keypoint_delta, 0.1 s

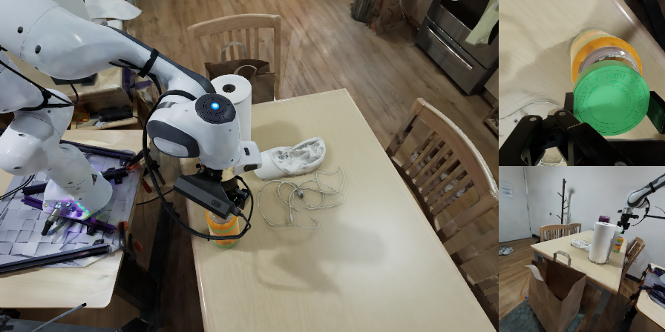R -71 726 390, -3 100 0, -86 -2 51, 69. Camera 938, -1 82 57, 100 1 0

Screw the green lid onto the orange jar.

R487505500472498521540502479
